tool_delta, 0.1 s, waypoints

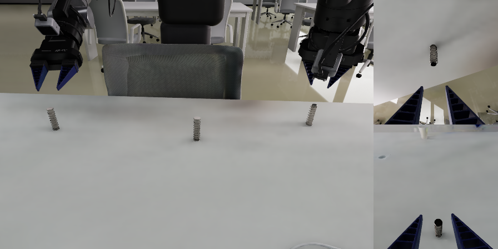R -333 223 560, 10 36 -93, -99 0 -10, 45. L 325 215 566, 16 95 27, -85 -1 53, 36. Camera 332, 0 51 86, 100 0 0

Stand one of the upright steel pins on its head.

R478511492507502497499 L500500501500500498501
